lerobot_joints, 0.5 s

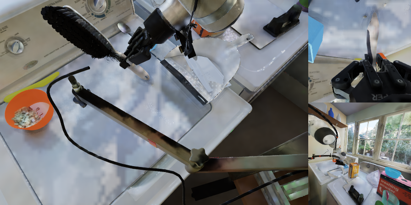R joints -4 41 55 -118 51 169 -89, 542 -435 84, 75 5 -65, 16 95 26, 23. Camera 566 -62 533, -13 -44 -89, -96 28 0
{"j1.pos": -4.0, "j2.pos": 40.5, "j3.pos": 54.7, "j4.pos": -117.6, "j5.pos": 50.9, "j6.pos": 169.3, "j7.pos": -88.6, "grip.pos": 27}

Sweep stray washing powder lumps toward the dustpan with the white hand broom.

{"j1.pos": -1.1, "j2.pos": 42.2, "j3.pos": 46.6, "j4.pos": -106.7, "j5.pos": 40.7, "j6.pos": 148.4, "j7.pos": -83.6, "grip.pos": 0}
